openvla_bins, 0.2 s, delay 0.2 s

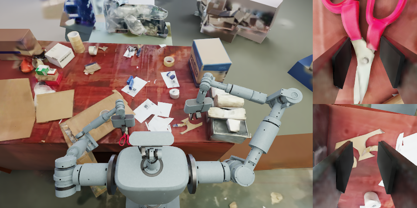R 247 87 1119, 0 58 82, -99 12 -9, 31. L -230 216 1276, 1 73 68, -100 6 -5, 37. Camera 1188, 1 -57 -82

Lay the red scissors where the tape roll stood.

128 128 128 128 128 128 89 128 126 125 128 128 128 0
